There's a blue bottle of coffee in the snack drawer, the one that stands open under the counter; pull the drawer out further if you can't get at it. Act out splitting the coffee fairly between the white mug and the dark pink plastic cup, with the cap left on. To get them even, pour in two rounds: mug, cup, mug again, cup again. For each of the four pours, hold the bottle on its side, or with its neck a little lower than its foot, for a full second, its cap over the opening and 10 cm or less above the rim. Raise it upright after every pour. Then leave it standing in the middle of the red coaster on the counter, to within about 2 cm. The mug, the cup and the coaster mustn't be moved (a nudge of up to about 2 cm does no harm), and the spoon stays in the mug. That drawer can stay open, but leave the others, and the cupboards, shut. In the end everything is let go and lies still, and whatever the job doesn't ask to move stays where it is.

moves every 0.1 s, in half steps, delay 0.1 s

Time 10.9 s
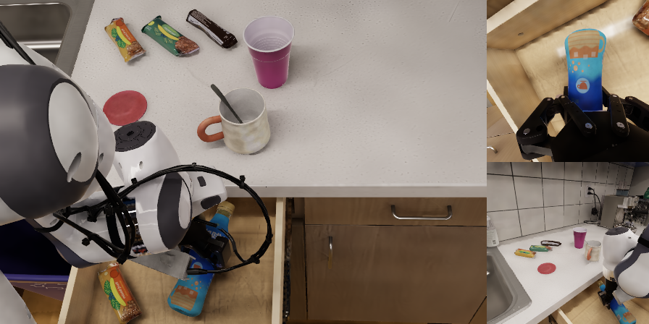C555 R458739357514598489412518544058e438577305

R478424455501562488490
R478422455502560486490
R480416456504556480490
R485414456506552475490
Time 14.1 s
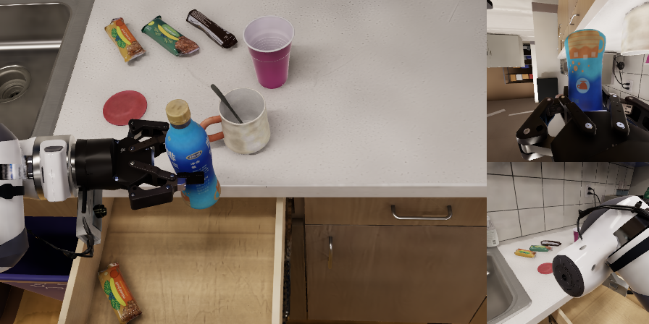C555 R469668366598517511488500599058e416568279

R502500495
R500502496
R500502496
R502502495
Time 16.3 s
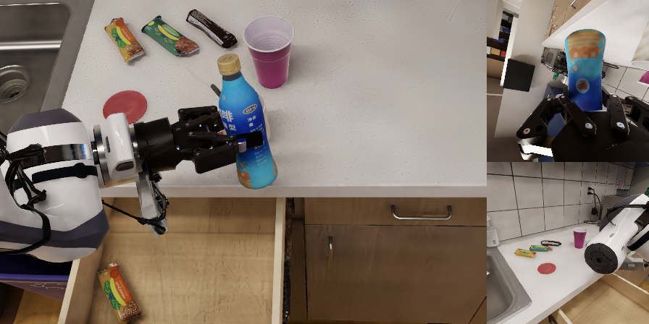C555 R489667379595514527470535588058e424566283

R528502523475490498490
R524502520477490497490
R524502520479490498490
R526500519479490498490
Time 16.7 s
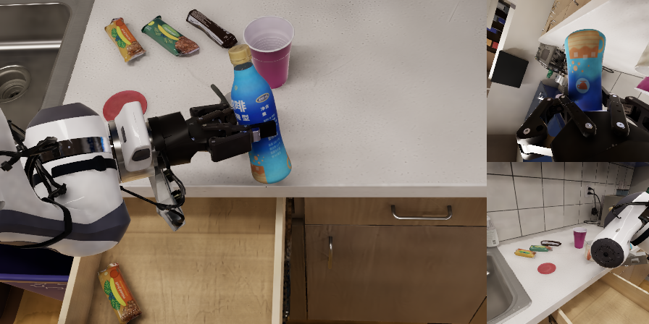C555 R493667382594515531466544583058e426566284

R525502517482492499490
R524502515482492499490
R522502514482494499490
R522500514482494499490
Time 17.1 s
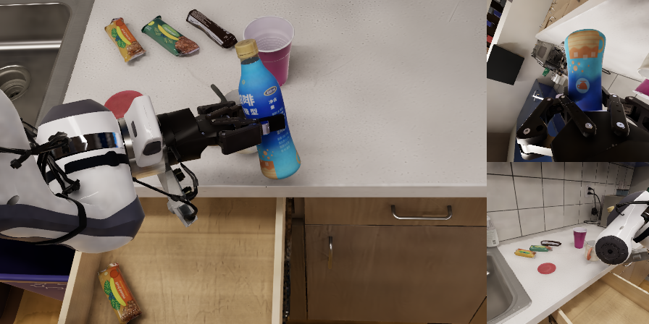C555 R496667384593516533464549579058e427566284

R516500512444488483490
R511500510405482470490
R509500509378478458490
R506500508366476455490
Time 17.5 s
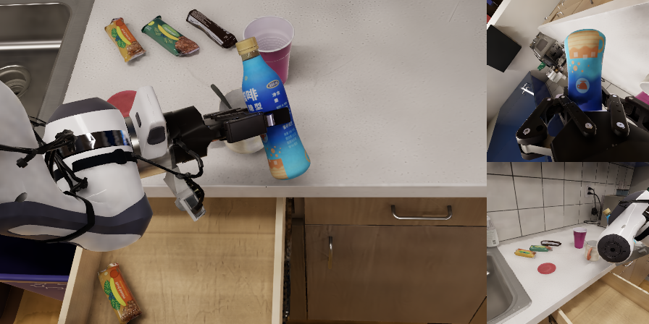C555 R498667384593516534466572561058e428566285

R506500508359474454490
R504500509356474453490
R504500509395480466490
R502500510434486479490
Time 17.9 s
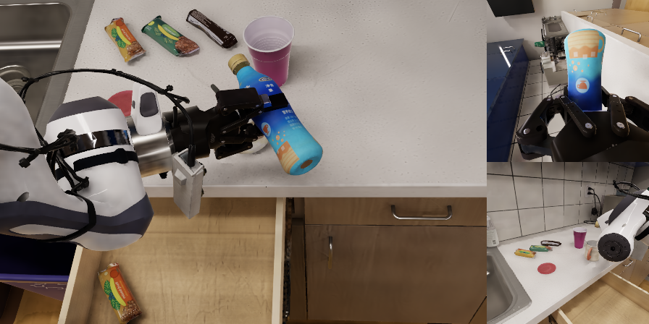C555 R498667384593517533485599492058e428565284

R502500510467492491490
R501502508482496495490
R501502508488498499490
R503502507491498500490
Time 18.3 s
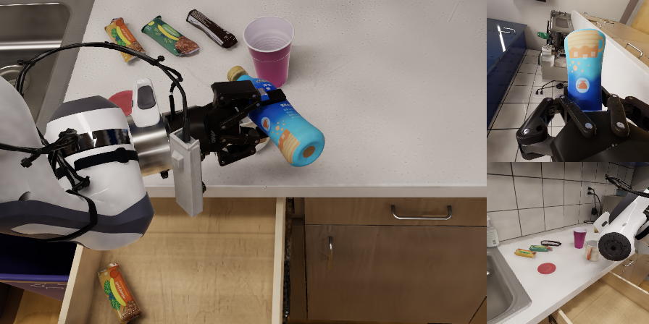C555 R498667384593517534489598481058e429565284

R503502507494498501490
R503500507
R501498506
R501498506
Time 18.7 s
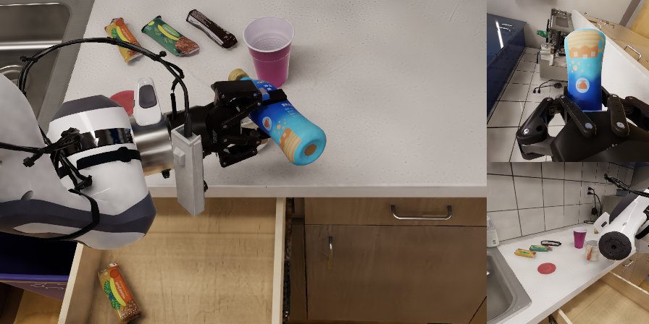C555 R498667385592518534490597477058e429565285

R500498504
hold
hold
hold
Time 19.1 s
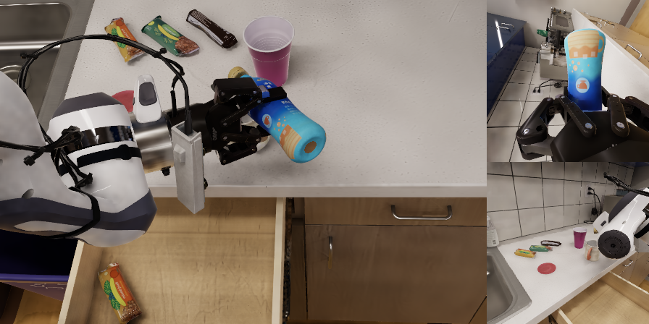C555 R498667385592518534490597478058e429565285

hold
R499500498541508514490
R499500498581516529490
R499500498615522542490
R499502498631526547490
R499500498638526550490
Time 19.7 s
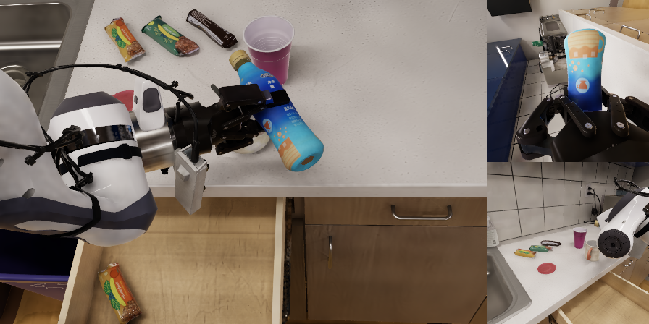C555 R499667386592518534473593524058e430565285

R499500498641528551490
R498498496643528550490
R498498496643528550490
R502472505611520538490
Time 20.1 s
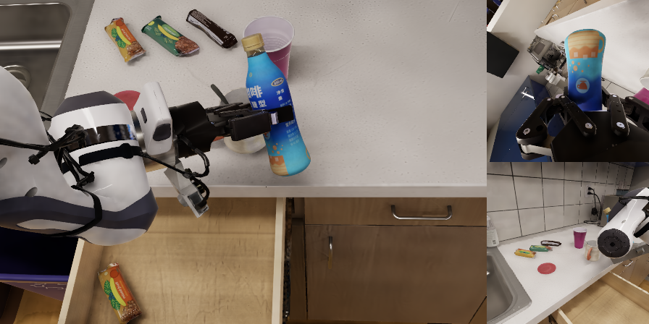C555 R499667386592519534461553576058e431565285

R507444515581514525490
R512424527560510517490
R517418534550510515490
R521424543535508510490
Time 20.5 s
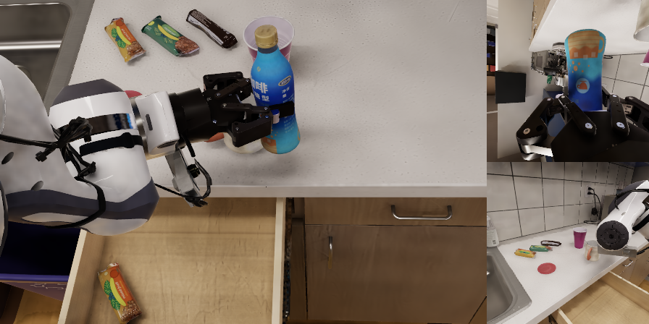C555 R499661390592518536462512592058e433564283

R527432549522506505490
R527448560513504501490
R527462571506502499490
R527484580489496505490
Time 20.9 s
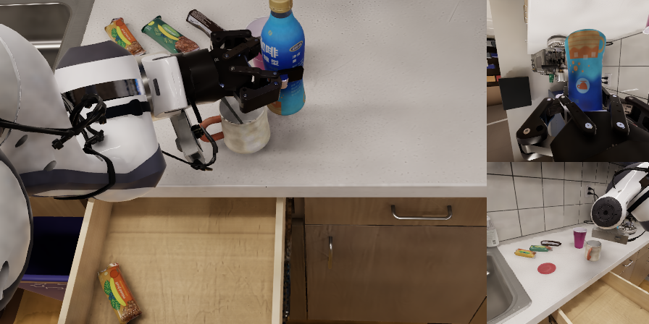C555 R504650398592518535465498594058e437563282

R529502588474492510490
R526524587464492516490
R524538588460490518490
R512536565470494511490
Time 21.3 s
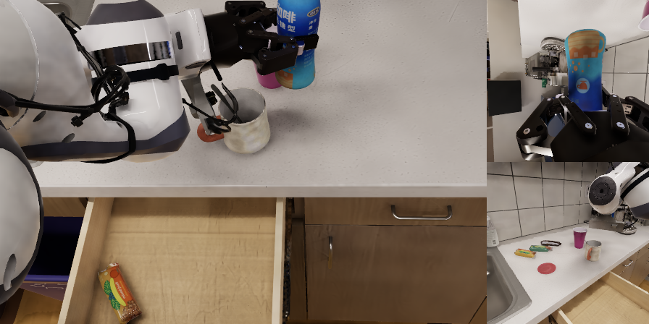C555 R509648409589529537460506592058e438564286

R506550558472494510490
R499560551472494510490
R497564547472494510490
R497552538481496506490
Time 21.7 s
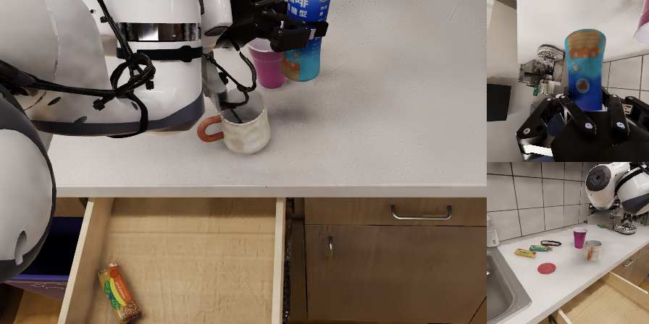C555 R512653416584541535455517588058e438567293

R496550530483496506490
R494550525484496507490
R492552521484498507490
R491548519485498507490
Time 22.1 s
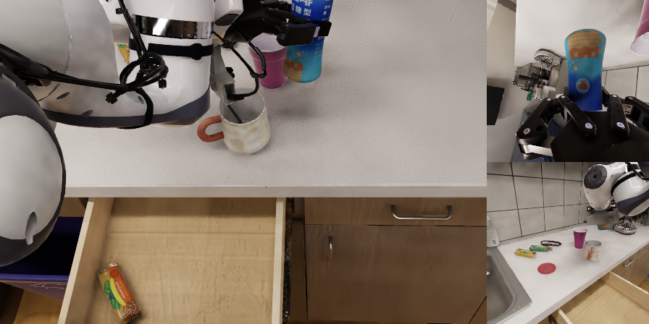C555 R513656419582546534453521585058e438570296

R491548519487498506490
R490548517487498506490
R492548517488498508490
R491546515490500507490
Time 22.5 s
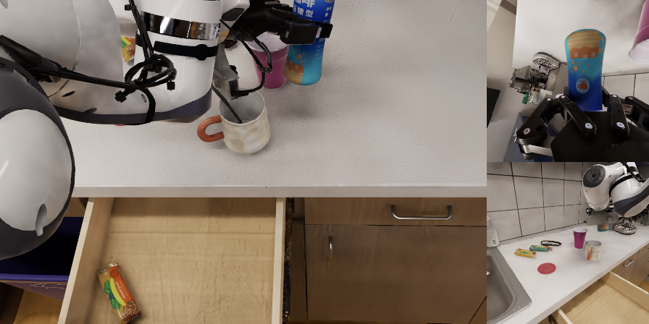C555 R513659420580550533450524583058e439571298

R490540513457478491490
R490534511423454475490
R489532509399438464490
R489530505389430458490
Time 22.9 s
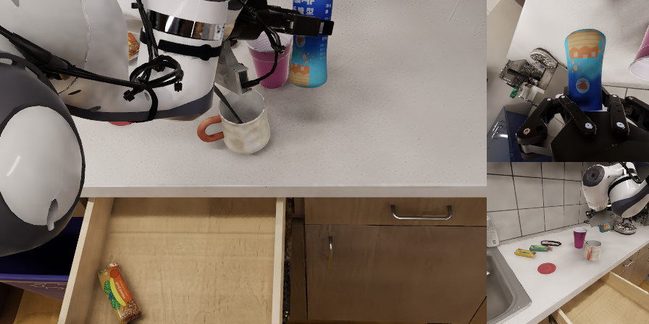C555 R514661422579552532442546567058e440572299

R488528503384428456490
R489524500382426452490
R491520500379424451490
R490518498379424451490
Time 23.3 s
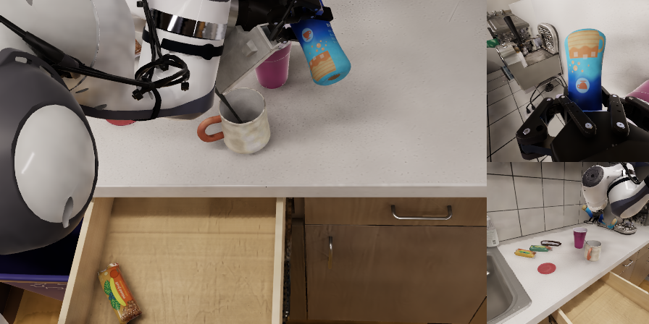C555 R513662422578554532442581505058e442572300

R491518495415448466490
R489516496449470479490
R489516494475488489490
R488516492489496494490
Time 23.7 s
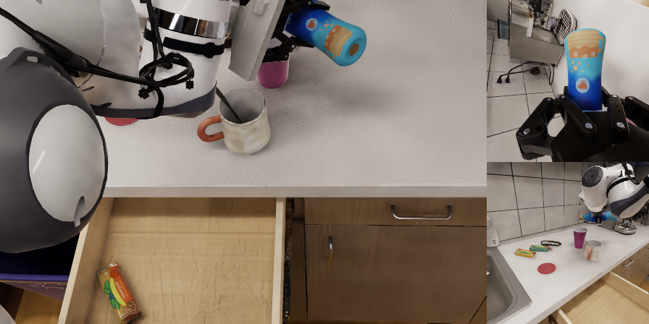C555 R514662423578553532462582456058e443572301

R488518492492500497490
R490518492495502498490
R490518492
R493516494
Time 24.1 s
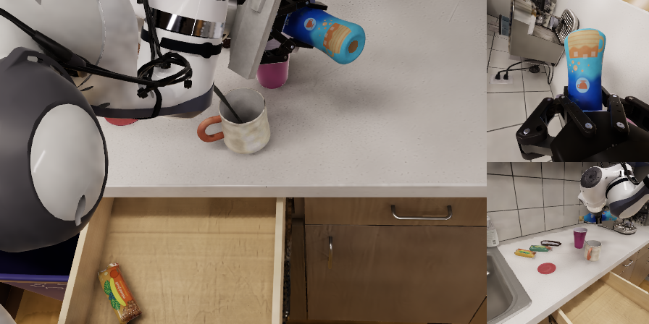C555 R513663423579553531464581454058e443572301

R498514495
R501510497
R502506499
R502504499
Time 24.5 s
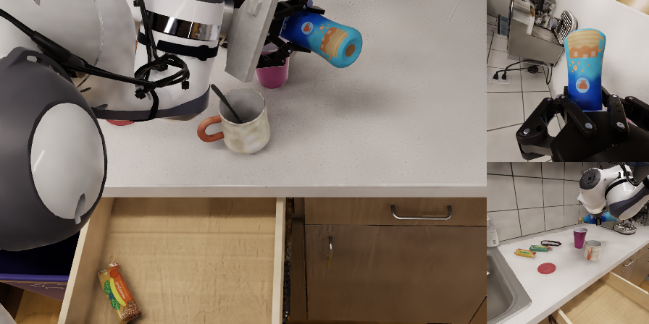C555 R512664422579553531464581453058e443572301

hold
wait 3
R501500502537524514490
R501500502571548527490
R501500502598566537490
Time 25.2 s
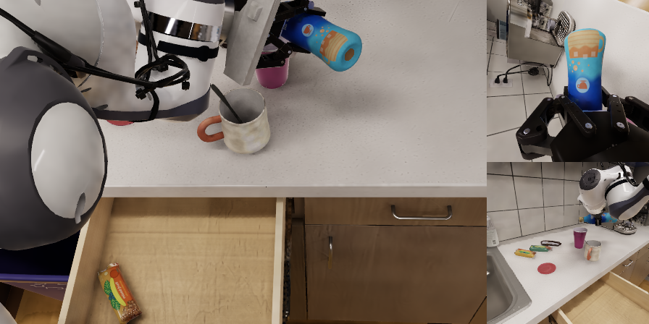C555 R512664422579553530458583463058e443572301

R499500503608572541490
R497500503614576543490
R495500504616576544490
R495500504618576543490
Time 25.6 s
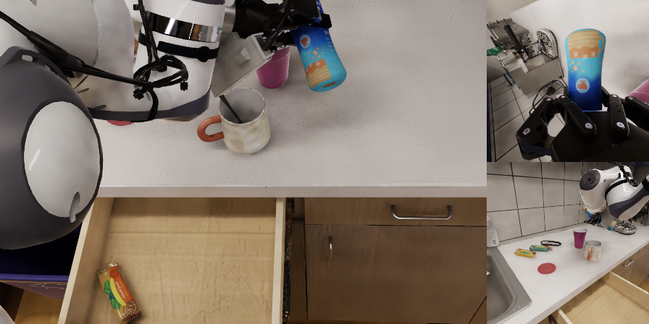C555 R513664421579553529440574529058e442573301

R494500507619576545490
R491476495597552526490
R486450484575532506490
R481434467558518487490
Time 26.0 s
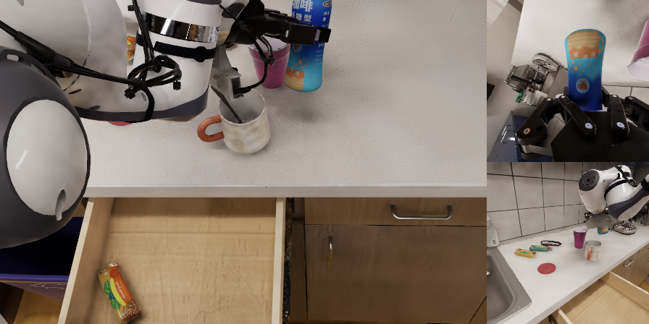C555 R513663422581551530450532580058e440573301

R474426448550512480490
R466432430545510478490
R462440416543510479490
R461458408543508479490
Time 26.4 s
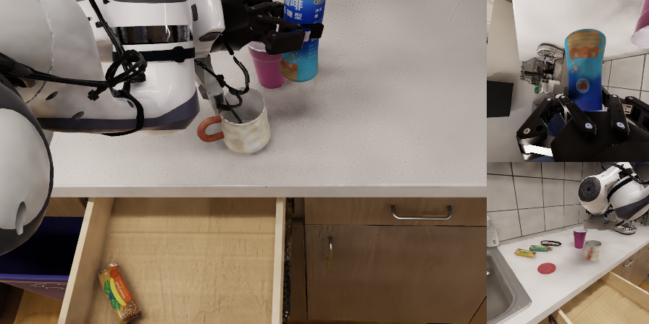C555 R510653417588532534460513591058e436570296

R461472403543508479490
R461494403531504486490
R462508405516500493490
R465522413505496498490
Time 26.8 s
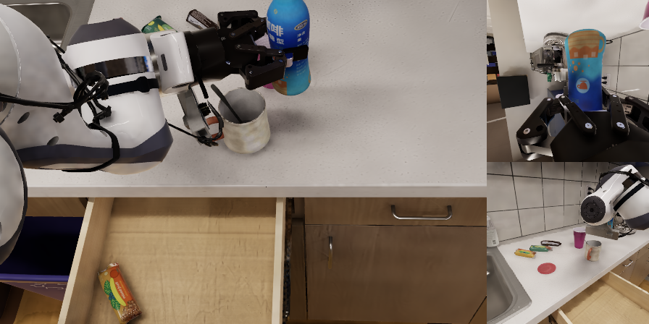C555 R505651404593516533467499594058e434566289

R467530416
R477520440
R478524451491494500490
R480526461483492497490
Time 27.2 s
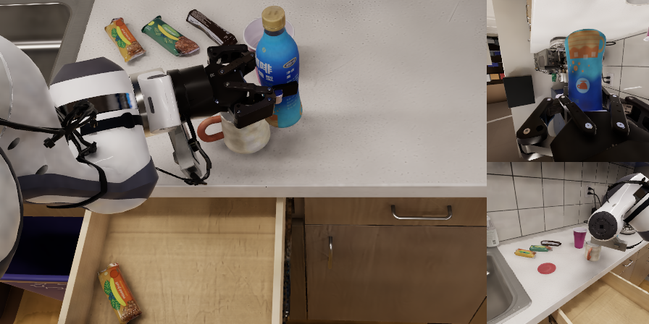C555 R501656393593515533467498594058e435564285

R482528464479492496490
R484518474482492495490
R487514482480492496490
R490512487481494493490
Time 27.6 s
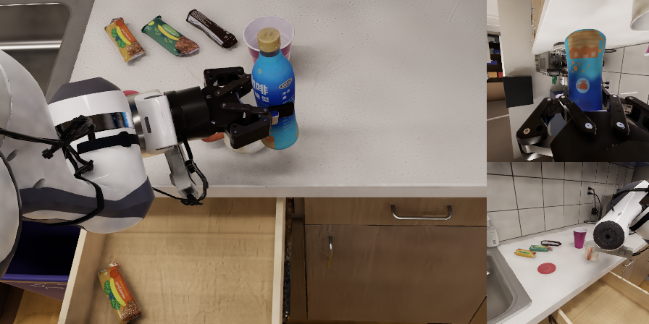C555 R499662388593516533466505594058e435564284

R491512489481494493490
R491512491482494495490
R492514493482494495490
R495514494482494495490
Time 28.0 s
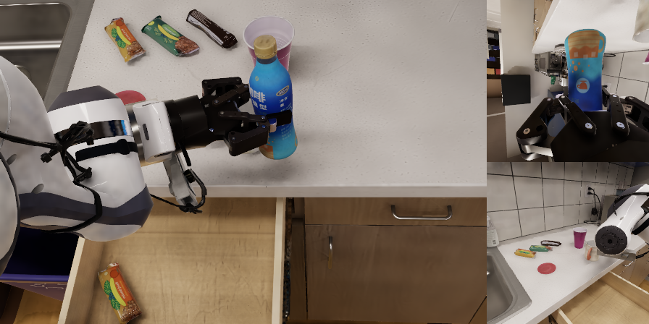C555 R498664387593517533465510593058e434564284

R495516494482494495490
R494516496485496496490
R495512498445488481490
R496508500406482467490
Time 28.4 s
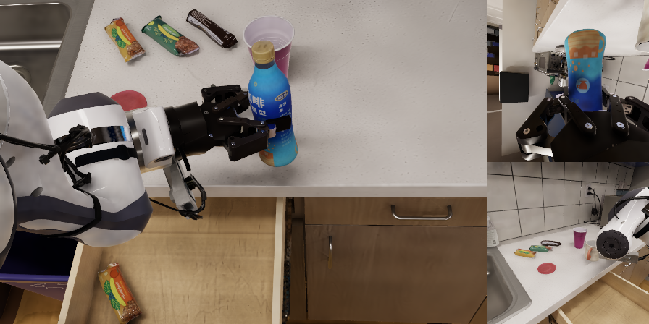C555 R498666385593517534464517592058e434564285

R498504501378476458490
R498502501365474453490
R500500500360474451490
R500500500357472450490
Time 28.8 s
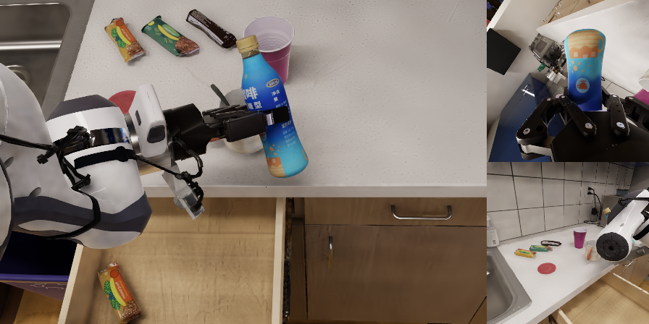C555 R497667385593517534465570562058e433565285

R501500502356472448490
R501498502354472449490
R499498503396480463490
R499496503436486478490
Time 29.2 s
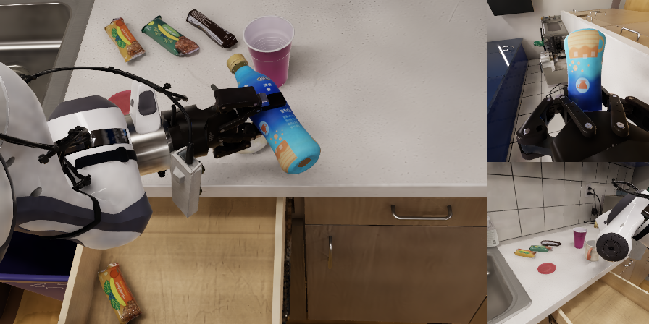C555 R497668385593517533482598499058e433565286

R499496503467492491490
R499496503482496495490
R499496503488496499490
R499496503493498499490
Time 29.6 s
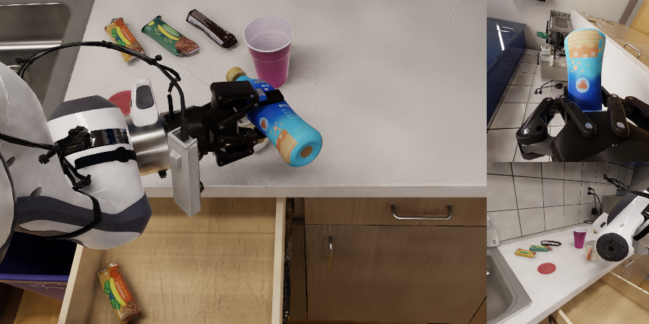C555 R497668385593517533489597480058e433565286

R501494502
R501494502
R499494503
R499494503
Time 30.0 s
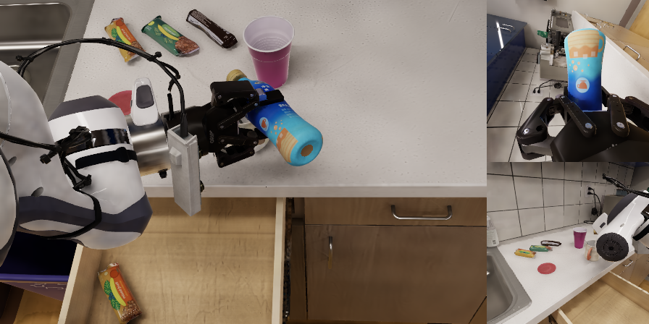C555 R497668385593517533490597477058e434565285

R499496503
hold
hold
hold
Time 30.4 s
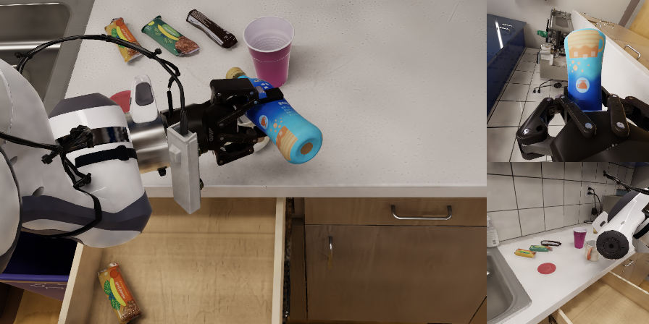C555 R497667385593518533489597478058e434564285

hold
R500500500541506514490
R500500500581514529490
R500502500615522541490
R501502497631524547490
R501502497637526551490
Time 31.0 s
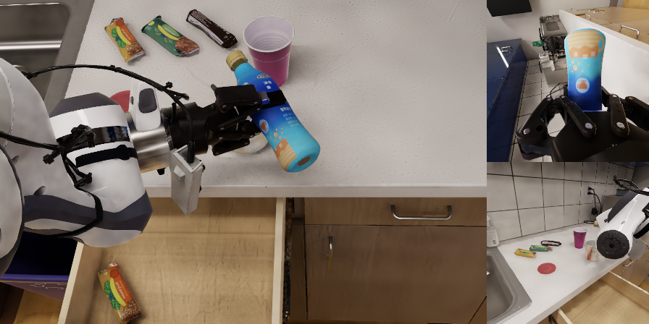C555 R497667385592518534476596516058e435564285

R501500497641526551490
R501500497641528551490
R501500497641528551490
R503474507612522540490
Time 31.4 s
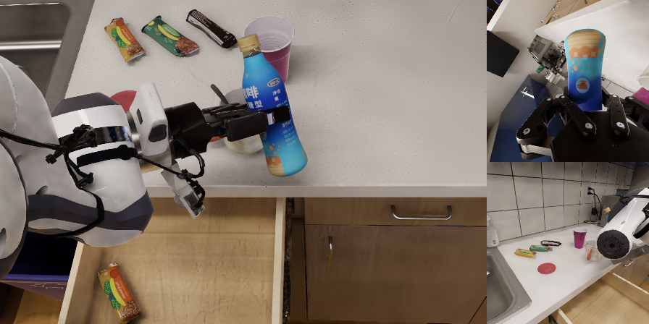C555 R497667386592518534461553575058e435564285

R507448516582514527490
R514430531561510519490
R518422540551508516490
R524430548534506513490
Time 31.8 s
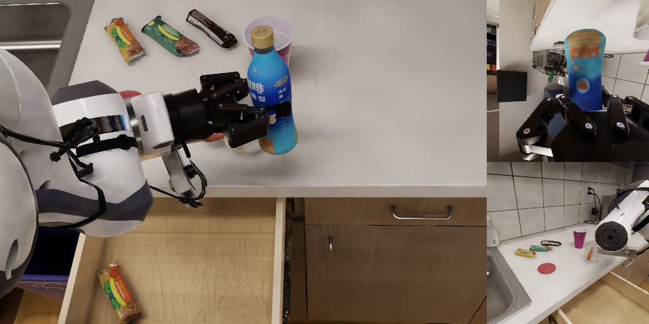C555 R498660389592517535463511592058e438563283

R527438556521504508490
R529456566511502504490
R530472576
R530494587488494508490
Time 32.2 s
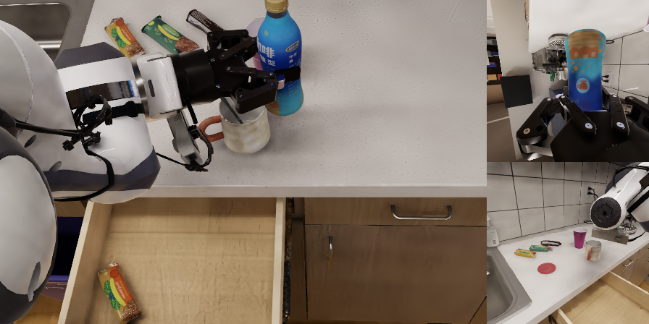C555 R503649397593516534465498594058e441562282

R534510595473490514490
R534530596462490519490
R534544595460490522490
R526556587461490522490
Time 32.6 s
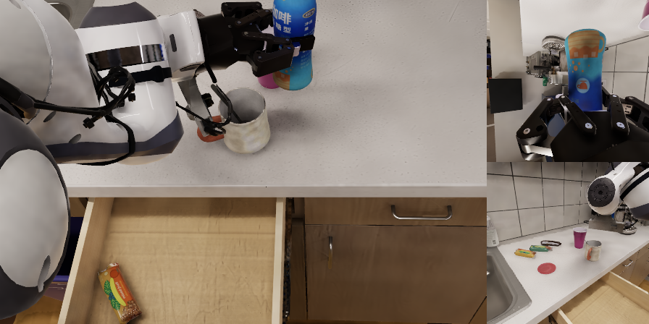C555 R508648408589527536461506592058e442563286

R516564576464490518490
R508568567470490516490
R499556551478492510490
R495554542482494508490
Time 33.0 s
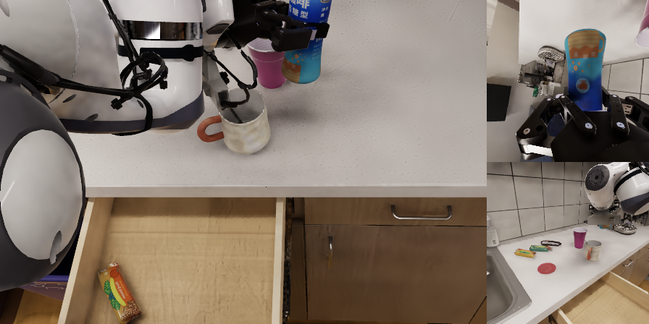C555 R512653416584541534456518588058e442567292

R491552535484494509490
R492550530484496509490
R493546527487496510490
R494544527489496509490
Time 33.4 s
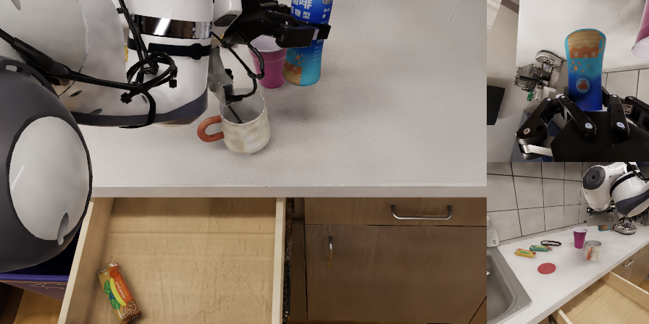C555 R513657418582547532453523585058e442569296

R494544525491496509490
R494544525491496509490
R493542523490496507490
R492538521457474493490
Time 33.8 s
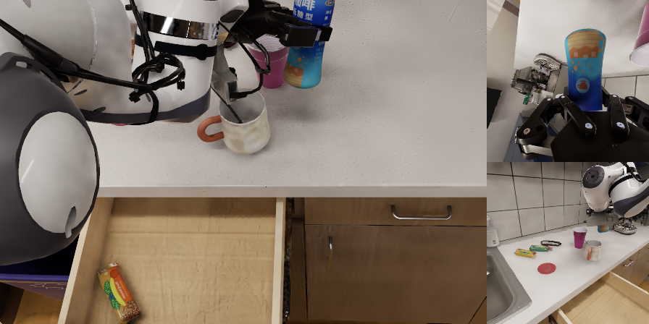C555 R513660420580550531451526583058e443570298

R491532519424452477490
R490528517400436468490
R490526517389428462490
R491524515385426459490
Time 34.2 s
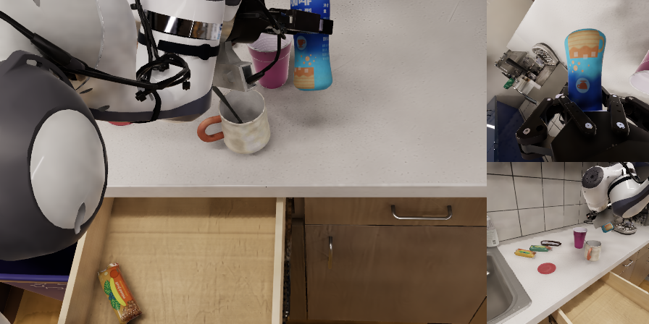C555 R513661421580552531440559555058e444571299

R490524513383424458490
R492522510382422457490
R491522509379422456490
R492520506415446468490
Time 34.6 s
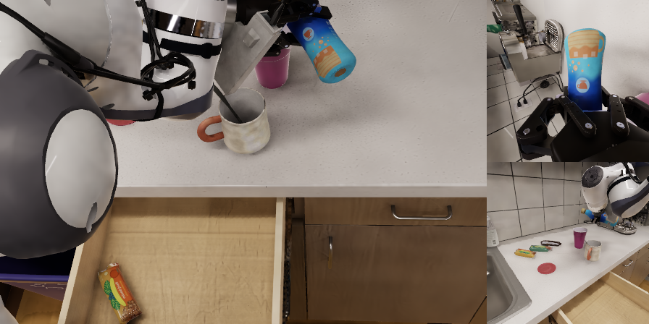C555 R513662421579553531451585478058e445571299

R492518506450468481490
R492516506476486491490
R492516506489494494490
R494516505494498496490
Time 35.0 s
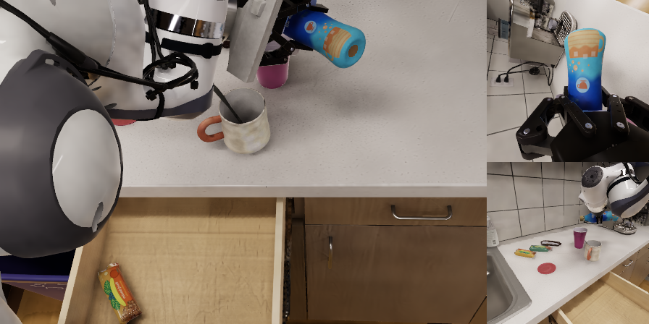C555 R513663421579553531462581456058e446571299

R494516505
R494516505
R496514506
R498508505
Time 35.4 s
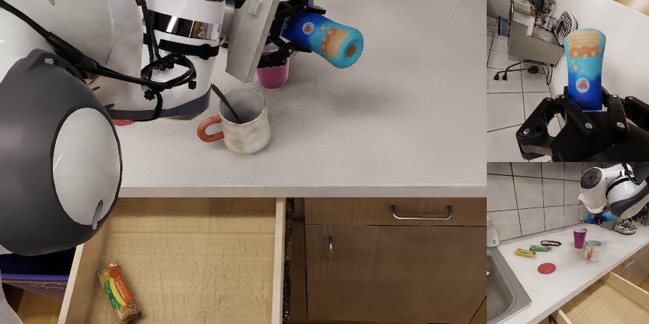C555 R512664421579553531464581453058e445571300

R500504504
hold
hold
hold
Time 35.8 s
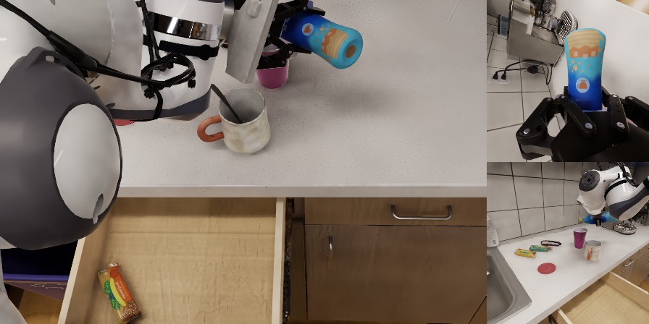C555 R512665422579553530464581453058e445572301

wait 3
R499500498538524516490
R501500497572548529490
R501500497597566540490
R501502497607572544490
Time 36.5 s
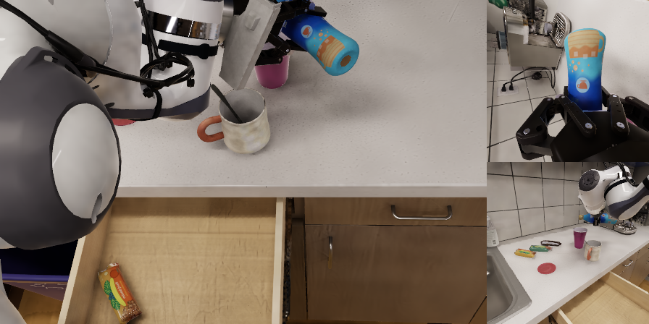C555 R512664422579552530450585485058e445572301

R499504498613576546490
R499504498615576547490
R482484499594546539490
R464460503575516530490
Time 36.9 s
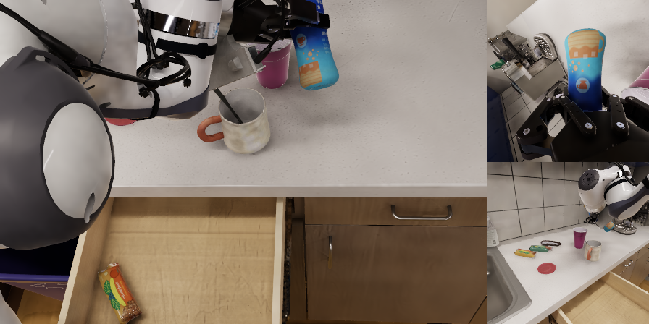C555 R512663423580552531440566544058e444572300

R444448503562494521490
R431440494554482517490
R419446486549478517490
R411454483547476516490
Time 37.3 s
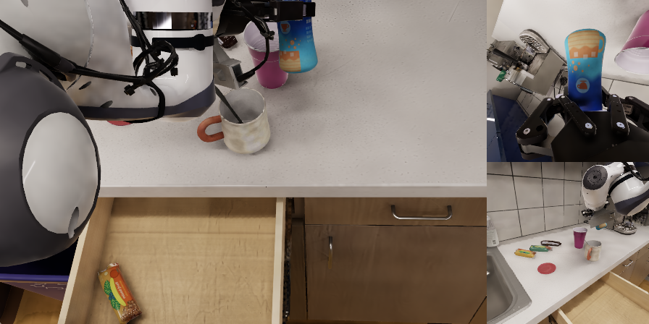C555 R505655427576544547436542564058e443569296

R406464481547476516490
R404472482545474517490
R402480482545474517490
R402482482544476515490
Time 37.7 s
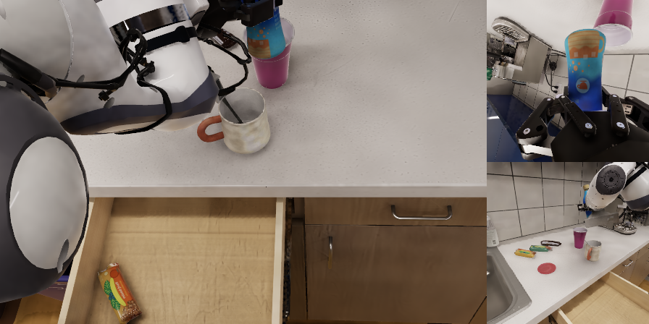C555 R492648429567533566426522564058e443565289

R403486484545478513490
R399488486545478513490
R399494486530484508490
R401500485516490506490
